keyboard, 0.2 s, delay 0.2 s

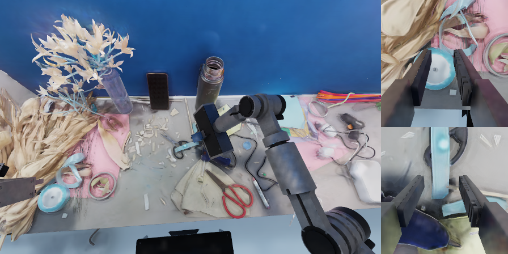R 55 592 225, -31 95 8, -36 -19 91, 34. L -394 484 59, -3 96 29, 100 1 9, 21. Camera 622, 5 90 44, 100 -6 0

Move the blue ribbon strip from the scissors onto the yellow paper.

R> f2 L> x1
